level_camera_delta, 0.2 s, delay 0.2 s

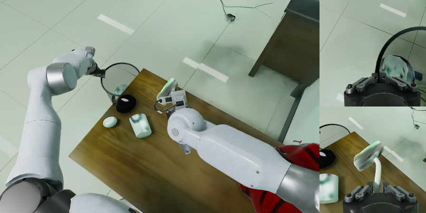R 71 774 392, 2 80 59, 97 -15 17, 19. L -326 1053 738, 12 94 32, 99 -7 -16, 5. Camera 980, 0 89 46, 100 0 0

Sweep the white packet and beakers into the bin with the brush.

R520490454496504495481 L500500500500500500495
